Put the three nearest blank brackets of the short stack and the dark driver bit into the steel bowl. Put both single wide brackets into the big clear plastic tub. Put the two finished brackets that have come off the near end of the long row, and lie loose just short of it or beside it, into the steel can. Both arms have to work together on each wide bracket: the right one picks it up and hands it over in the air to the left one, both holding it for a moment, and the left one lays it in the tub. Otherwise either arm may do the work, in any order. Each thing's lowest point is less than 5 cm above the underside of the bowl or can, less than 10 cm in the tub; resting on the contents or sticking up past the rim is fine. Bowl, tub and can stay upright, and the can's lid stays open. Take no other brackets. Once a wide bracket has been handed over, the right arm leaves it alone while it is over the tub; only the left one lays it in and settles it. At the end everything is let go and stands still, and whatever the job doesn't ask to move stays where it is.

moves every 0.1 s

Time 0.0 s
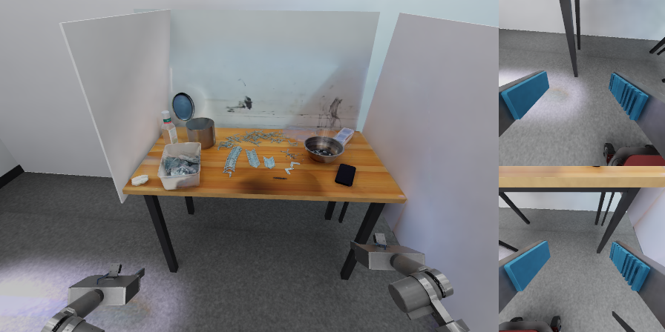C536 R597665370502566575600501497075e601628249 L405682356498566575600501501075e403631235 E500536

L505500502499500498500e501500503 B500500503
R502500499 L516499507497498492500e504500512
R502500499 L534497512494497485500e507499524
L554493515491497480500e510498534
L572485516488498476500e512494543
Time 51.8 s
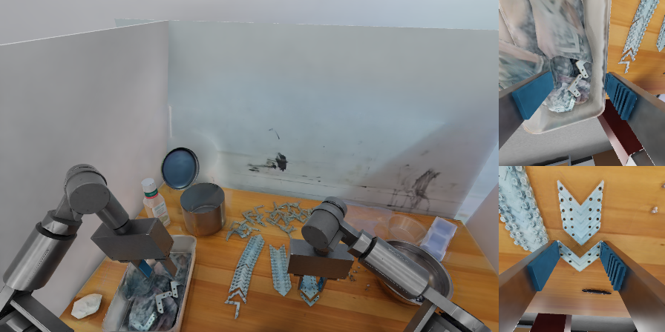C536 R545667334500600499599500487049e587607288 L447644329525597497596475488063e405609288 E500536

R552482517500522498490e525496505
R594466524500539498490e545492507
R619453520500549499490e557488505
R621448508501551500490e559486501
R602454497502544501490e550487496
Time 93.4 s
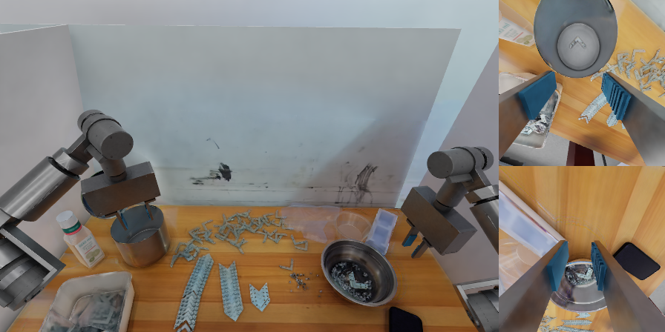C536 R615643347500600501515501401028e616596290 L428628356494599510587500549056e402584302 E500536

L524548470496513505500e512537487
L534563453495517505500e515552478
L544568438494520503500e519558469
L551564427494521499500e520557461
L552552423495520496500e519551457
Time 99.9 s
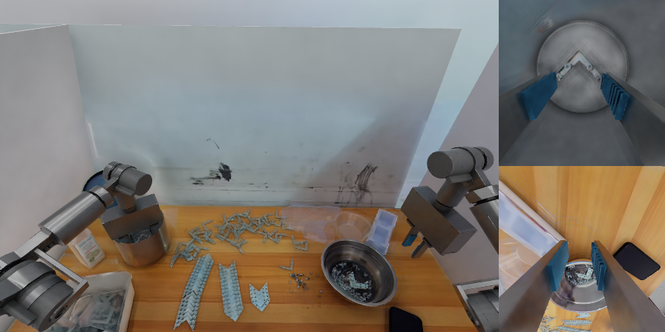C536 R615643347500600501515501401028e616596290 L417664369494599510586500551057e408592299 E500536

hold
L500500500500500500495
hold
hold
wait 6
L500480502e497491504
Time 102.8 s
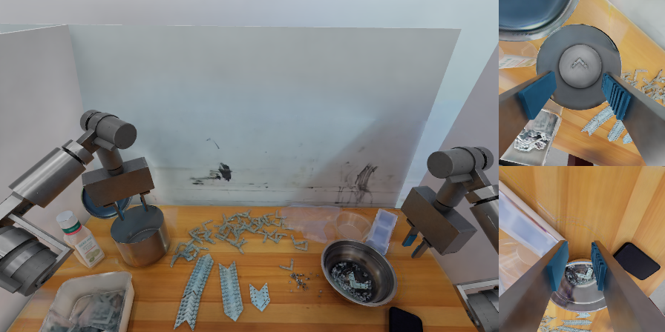C536 R615643347500600501515501401028e616596290 L418631370494599511586499551056e404577305 E500536

done
